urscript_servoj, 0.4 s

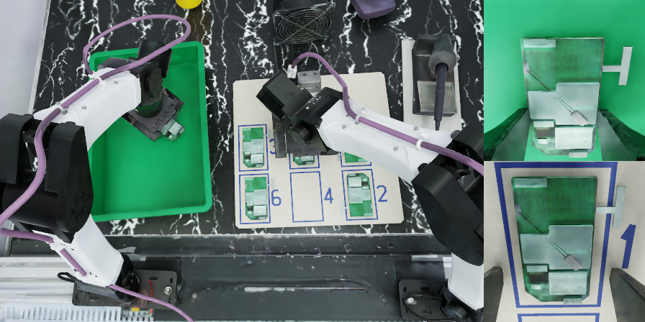R joints 45 116 78 -39 12 40, 288 -35 19, 32 1 -95, 7 -100 1, 69. L joints -10 108 67 -41 -16 -64, 344 264 19, 18 26 -95, 82 -57 1, 43. Camera 3 11 850, 29 9 -95, 4 -100 -8
servoj([0.7883, 2.0168, 1.3537, -0.6772, 0.2152, 0.6961]) # right
rq_move(55) # right
servoj([-0.1741, 1.8768, 1.1635, -0.7178, -0.2867, -1.1251]) # left
rq_move(130) # left

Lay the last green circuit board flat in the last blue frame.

servoj([0.7887, 1.9156, 1.3654, -0.7083, 0.2156, 0.6940]) # right
rq_move(54) # right
servoj([-0.1746, 1.8193, 1.1683, -0.7261, -0.2893, -1.1265]) # left
rq_move(169) # left
